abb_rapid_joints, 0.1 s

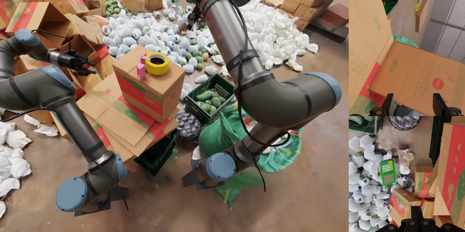R joints -77 -100 -64 -89 100 147, 620 -258 1166, 21 22 -95, -73 69 0, 0. L joints -64 -144 -45 -151 44 57, 677 277 891, -23 -95 -22, 26 -28 93, 52. Camera -62 -18 1569, 45 -17 -87, -18 -98 9
T_ROB_R: MoveAbsJ [-77.5,-99.6,-64.4,-89.4,99.7,147.4], vmax, fine, tool0;
T_ROB_R: g_MoveTo 0.0;
T_ROB_L: MoveAbsJ [-63.7,-144.4,-45.2,-151.5,43.6,57.1], vmax, fine, tool0;
T_ROB_L: g_MoveTo 52.2;

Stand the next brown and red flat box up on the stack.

T_ROB_L: MoveAbsJ [-60.3,-148.5,-50.2,-149.7,37.0,70.4], vmax, fine, tool0;
T_ROB_L: g_MoveTo 52.4;
